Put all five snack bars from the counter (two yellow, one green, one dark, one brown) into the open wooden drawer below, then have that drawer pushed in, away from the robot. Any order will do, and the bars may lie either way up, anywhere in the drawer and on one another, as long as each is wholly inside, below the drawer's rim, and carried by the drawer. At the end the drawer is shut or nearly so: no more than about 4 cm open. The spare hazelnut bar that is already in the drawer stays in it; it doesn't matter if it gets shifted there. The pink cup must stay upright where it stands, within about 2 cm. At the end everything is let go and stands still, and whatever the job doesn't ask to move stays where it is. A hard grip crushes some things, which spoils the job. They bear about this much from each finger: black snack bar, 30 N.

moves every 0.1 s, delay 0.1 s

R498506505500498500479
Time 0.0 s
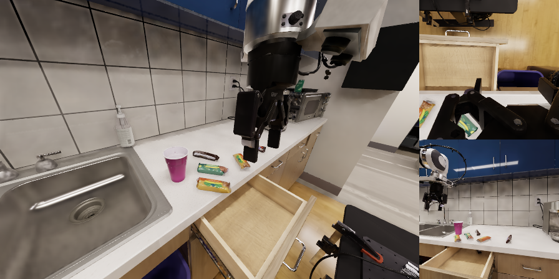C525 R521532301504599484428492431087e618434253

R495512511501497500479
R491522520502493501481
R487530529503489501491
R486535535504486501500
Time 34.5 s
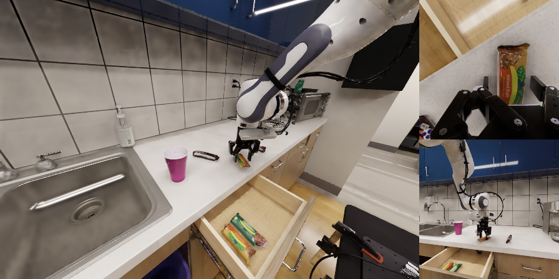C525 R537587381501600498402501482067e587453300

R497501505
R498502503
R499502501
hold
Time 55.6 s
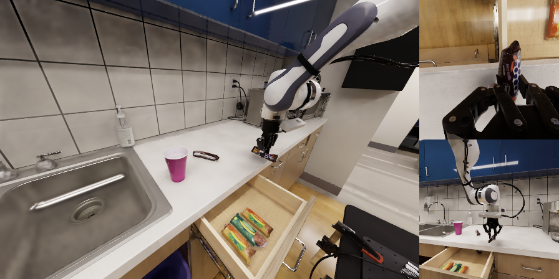C525 R562579378500600497421499439030e600444292

R499497447503499500490
R499497447503499500490
R499497448503499501490
R498500448503499501490
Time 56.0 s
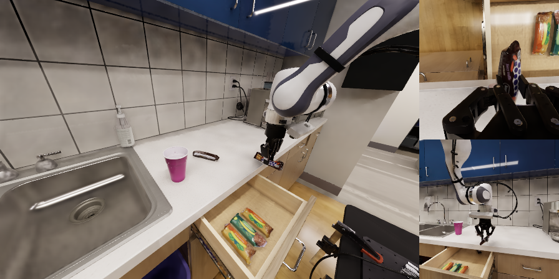C525 R561579364501600497422499437030e603440285

R498503449503499501490
R497511453503499501490
R497519457503499501490
R496529466503500500490
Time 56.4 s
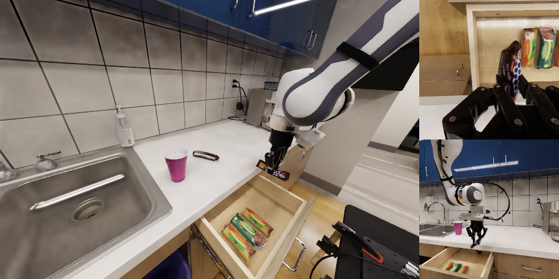C525 R559582351500600497424498436030e604438279

R495536473503500500490
R494542482
R492547489
R492551493
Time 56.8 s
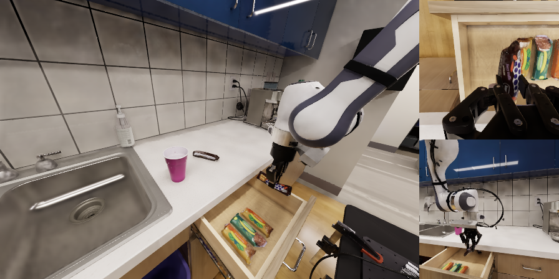C525 R558591343500600498424499435030e601440282

R491553495
R490554496
R489553497
R489550500
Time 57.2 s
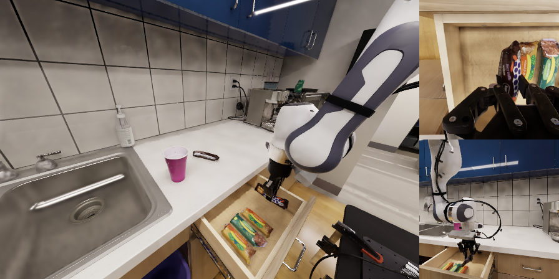C525 R558605341501600499424500435030e594445291

R490546501
R491540503
R491528503
R492523503
